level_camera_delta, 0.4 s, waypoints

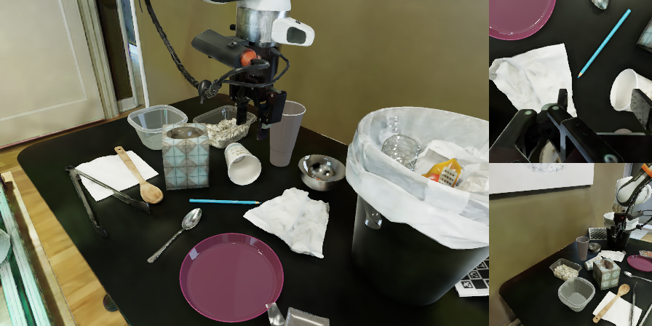R 26 277 548, -3 100 -1, -58 -1 82, 67. Camera 492, 2 55 83, 100 -4 0

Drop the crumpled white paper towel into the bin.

R588652517501497497499
